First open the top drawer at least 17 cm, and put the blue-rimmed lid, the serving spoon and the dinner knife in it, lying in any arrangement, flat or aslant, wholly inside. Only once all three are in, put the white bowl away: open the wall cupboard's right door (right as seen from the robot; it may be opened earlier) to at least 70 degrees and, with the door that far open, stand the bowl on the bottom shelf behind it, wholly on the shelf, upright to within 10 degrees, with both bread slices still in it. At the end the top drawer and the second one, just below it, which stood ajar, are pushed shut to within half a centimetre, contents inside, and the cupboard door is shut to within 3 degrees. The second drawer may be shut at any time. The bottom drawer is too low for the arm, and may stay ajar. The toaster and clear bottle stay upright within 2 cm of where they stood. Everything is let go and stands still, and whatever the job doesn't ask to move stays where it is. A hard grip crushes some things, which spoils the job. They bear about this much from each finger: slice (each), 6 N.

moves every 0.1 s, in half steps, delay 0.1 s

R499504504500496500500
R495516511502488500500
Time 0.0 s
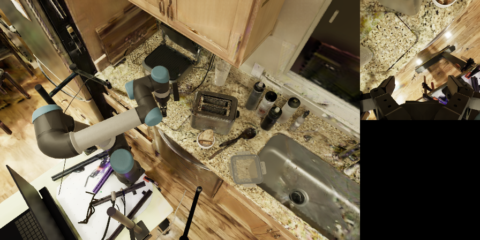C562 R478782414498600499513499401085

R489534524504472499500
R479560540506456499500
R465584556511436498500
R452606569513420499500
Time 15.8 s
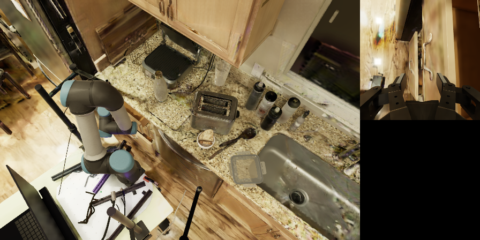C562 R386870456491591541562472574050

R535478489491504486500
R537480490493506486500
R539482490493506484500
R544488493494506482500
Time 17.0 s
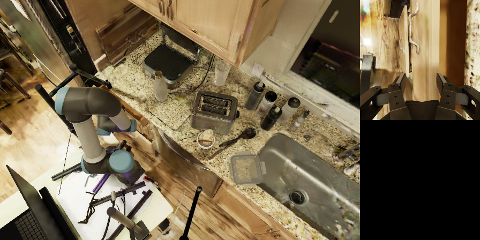C562 R400866453513593535560465571050

R526504502499504487500
R522504501500502490500
R520504502500502490506
R518502502500502492506
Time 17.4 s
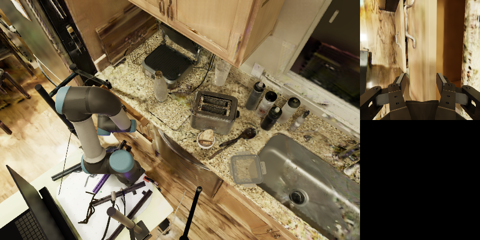C562 R403867452518592534560462571050

R516504501500502492506
R516502501500502492506
R514502501499502494500
R514502501499502494500
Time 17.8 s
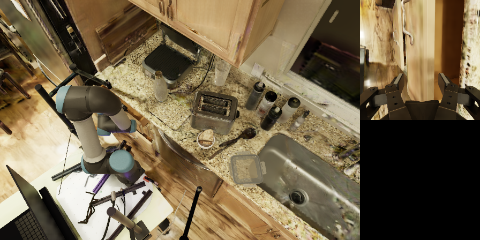C562 R405867452521592534559460570056

R512502501499502494500
R512502503499502494500
R512502503
R512502503
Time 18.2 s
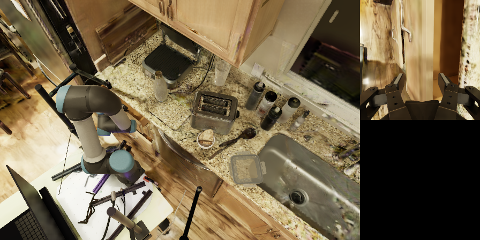C562 R406867452523591534559459570056

R512502503501502496500
R512502503
R512502503501502494500
R512502501499502494500
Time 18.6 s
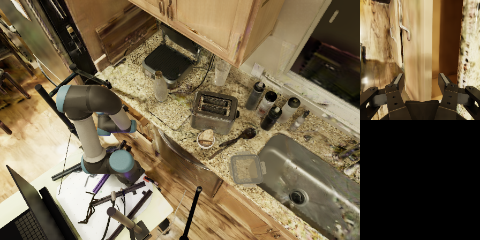C562 R407867452524591534559458570056

R512504501499502494500
R510504500499502494500
R510502500
R508502502
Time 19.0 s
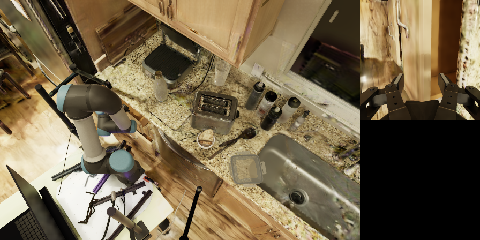C562 R408867452527590533558457569056

R505500503
R503500503
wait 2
R505510505
R507520508
R508526510
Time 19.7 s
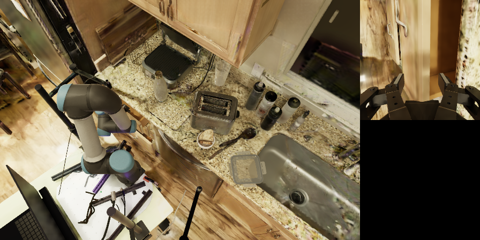C562 R409868452528590533558457569056

R508526510
R508526510
R508524510
R508524510
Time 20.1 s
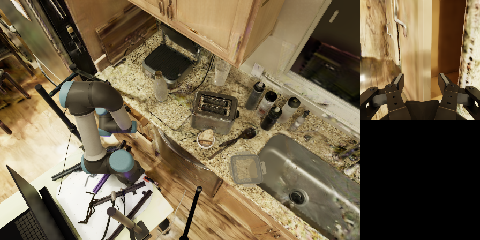C562 R410871453528590533558456569056

R508524510
R508524510
R508524510
R508522510
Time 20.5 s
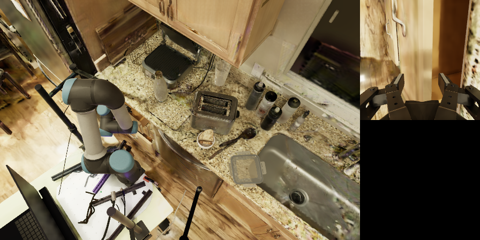C562 R411874454528590533558456569056

R508522510
R507516508
R503512505
R497506497
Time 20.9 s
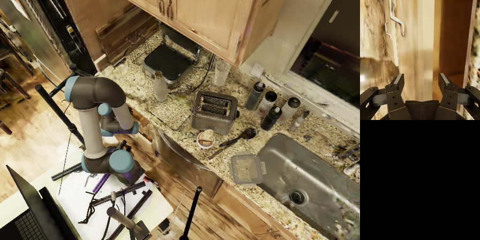C562 R412876455528590533558456569056

R492502490498500502500
R487500483497500503500
R485498476495500505500
R483496467492500510492
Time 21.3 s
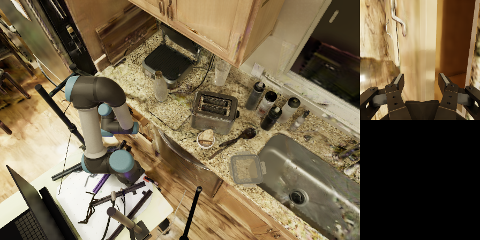C562 R411877454528590533558457569056

R480494463489500514492
R479492456486500515492
R482492459488500516490
R483494455486500515491
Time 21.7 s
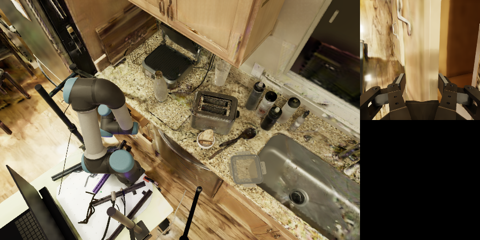C562 R409876451524593529560462571050

R483494455486500515495
R482494453486500517495
R483494455486500515500
R484494453486500515494
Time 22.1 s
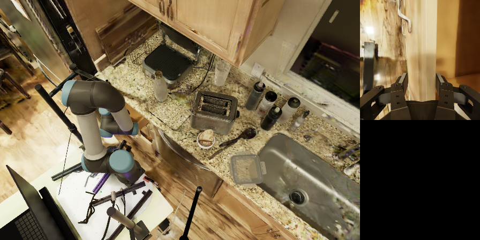C562 R407876446518595524562470573043

R484494453486498515495
R482492451486498517495
R483494455486498515495
R483494455486500515493
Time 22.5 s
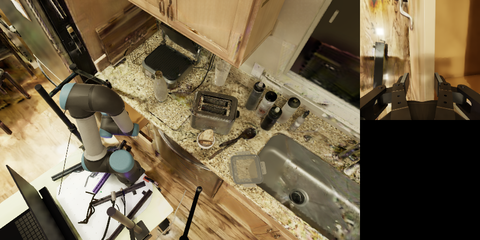C562 R405875441511597519563478575039

R481494455486500515495
R482494453484500517495
R483494455486500515495
R484494453486500515493
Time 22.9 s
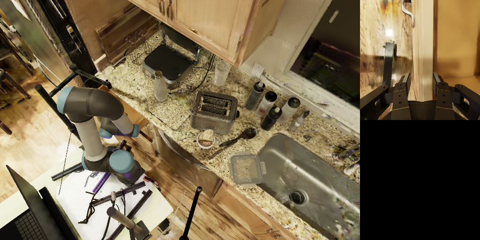C562 R403874436505599514564486576034

R484492453486500515495
R482492453486500517495
R483494455486500515495
R487496466489500512500
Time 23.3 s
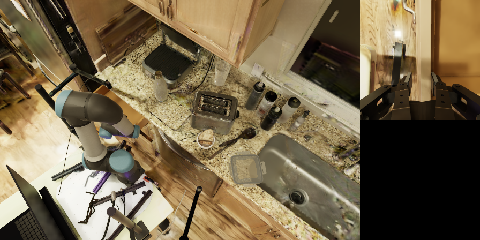C562 R401873431499600508564495576029

R491496477492500508500
R495498485497500505500
R498498491
R499488494500500502506
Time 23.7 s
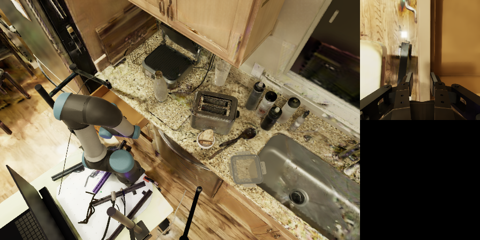C562 R400873428495600505564500577028

R499476496500500500506
R499464496500500500506
R498456498500500500506
R500452500
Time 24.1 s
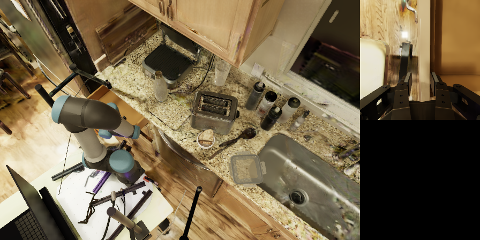C562 R400871427494600504564500577032

R500450502
R500448502
R500454502
R500466502
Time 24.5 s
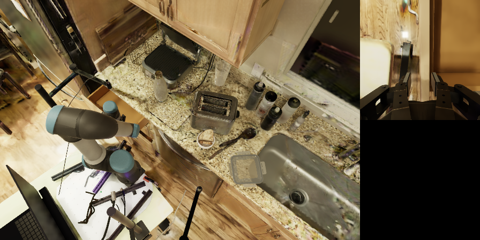C562 R400865427494600504564501577034

R499478504
R501486504
R501492504
R501494504
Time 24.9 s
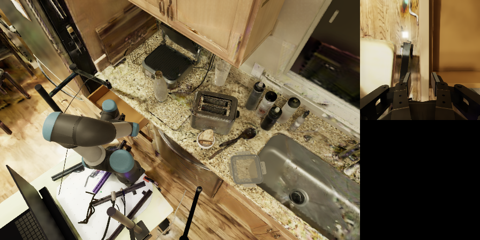C562 R400862427494600504564501577034

R499496504
R499496504
R500498502
hold
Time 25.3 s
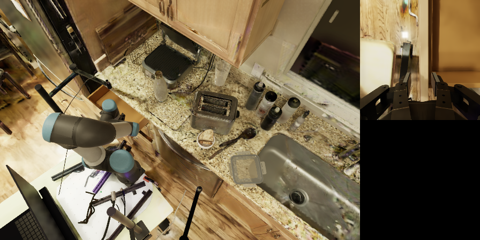C562 R400862427494600504564500577034

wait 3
R502500500
R511498506498498500500
R524494513498496498500
R542490524498492498500
R561484532498490498500
R581478540497488495500
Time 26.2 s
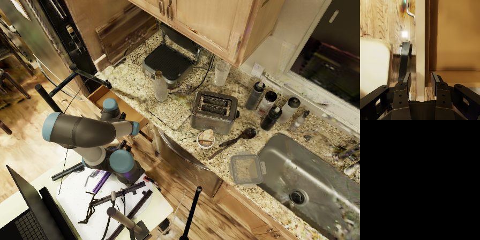C562 R402861429495600504563500578034

R600472547497484495500
R620466549497482495500
R639460547495478495500
R656454543495476495500
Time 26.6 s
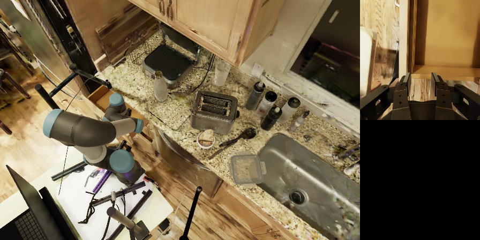C562 R413858434496600503558500581034

R672446536493474496500
R687440525493474496500
R700434511490472498500
R710428497490470498500
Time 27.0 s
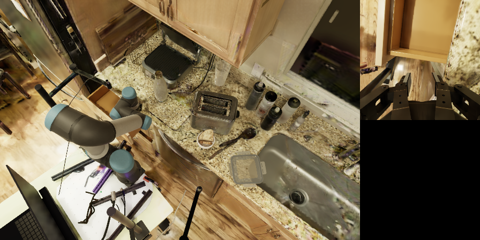C562 R432852439498600500549501587034

R716422478490468500500
R718418460489468502500
R718412440491468504500
R714408422490468506500
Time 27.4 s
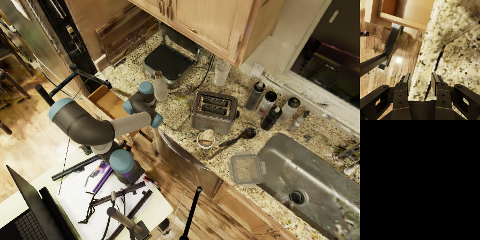C562 R458843438499600496538504593034

R708406403490468508500
R697402386492466508500
R686402373492468510500
R670400361494468511500
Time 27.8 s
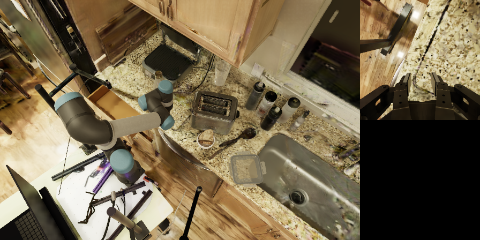C562 R483832428497600492524509597034

R654402352495470511500
R636404346495470513500
R618406344497472514500
R600410346497472514500
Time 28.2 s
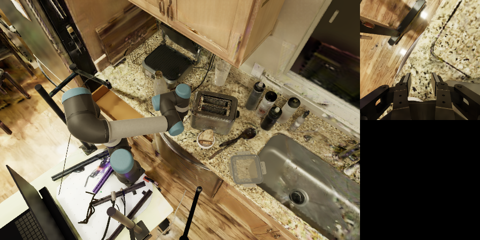C562 R502821411493599489511512599034

R584414353499476512500
R568420361499478512500
R555428373502480511500
R542438386502482511500
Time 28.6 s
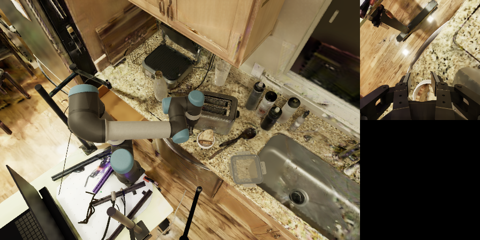C562 R513810394489599487500513599034

R532448403500486508500
R522458421501488506500
R514468444501492504500
R508480463499494504500
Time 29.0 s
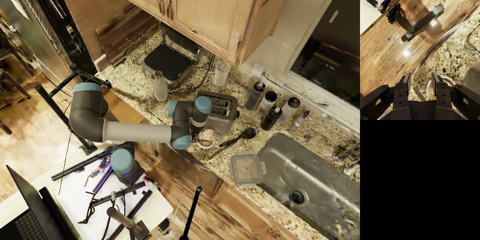C562 R517804382486598487493512599034

R505488479
R503494486
R502496492
R501498494
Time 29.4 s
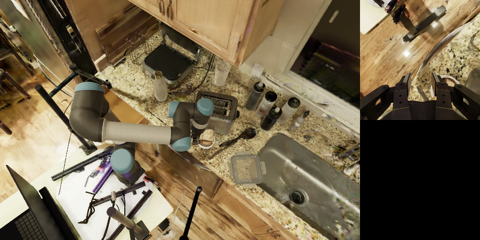C562 R518802379486598486491512599034

hold
hold
hold
hold
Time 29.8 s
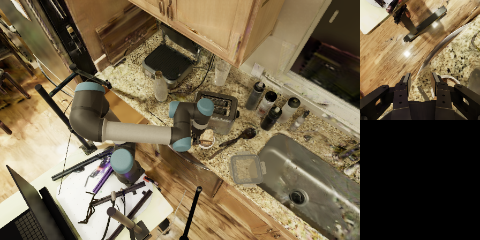C562 R518802378485598486491513599034

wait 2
R511500505502500500500
R541498511506496501500
R589496524509492504500
R644500536513484505500
R696510549519480508500
R740530563523474509500
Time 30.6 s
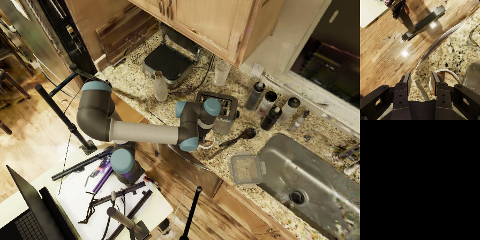C562 R527801380484598489488509599034

R695532553519478508500
R714554562521476509500
R723580568521474509500
R737606577523472507500
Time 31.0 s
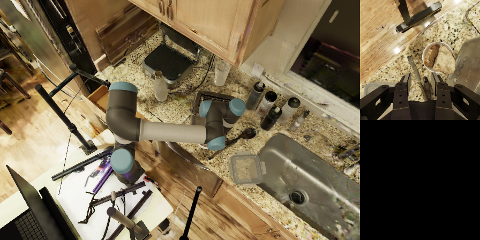C562 R553805387481598495478501598034

R689592562519478506500
R680606564519478506500
R660612562519480506500
R643612558517482506500
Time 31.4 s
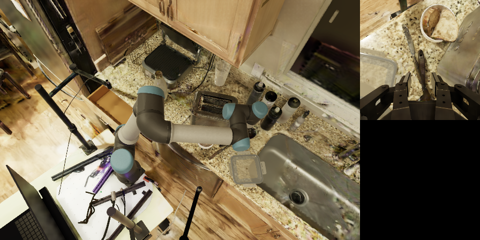C562 R578816394479598502469492595034

R612596549513484505500
R574568535510490502500
R542544522506494501500
R522524513
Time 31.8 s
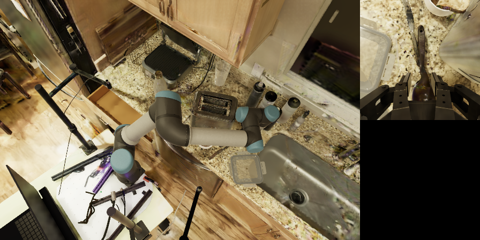C562 R593828399477597506463486592034

R508512508
R505506507
R501504506
R501502506
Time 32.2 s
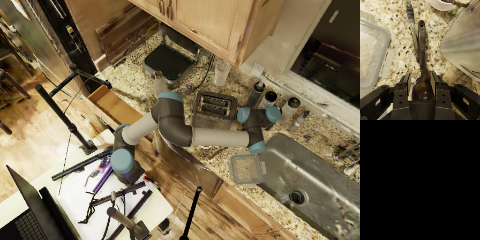C562 R595830400476597507462485591034

R499500504
hold
hold
hold
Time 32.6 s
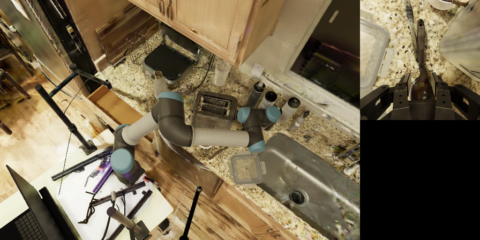C562 R595830401477597507462484591034

hold
R498510500
R496522501
R492534500
R489544502
R487548501
R487552501
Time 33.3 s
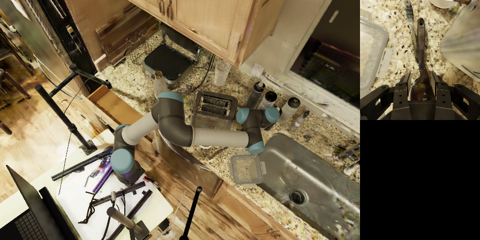C562 R594833401477597507462485591034

R489546502
R489546502500502502500
R489548502
R487550501
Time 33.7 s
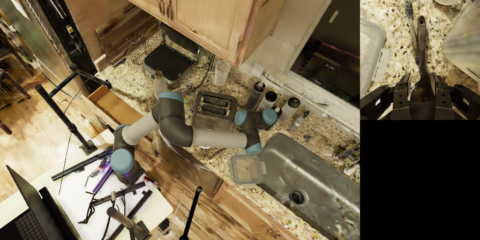C562 R593838401477597507462485591034

R487552501
R485552501
R485554503
R485554503
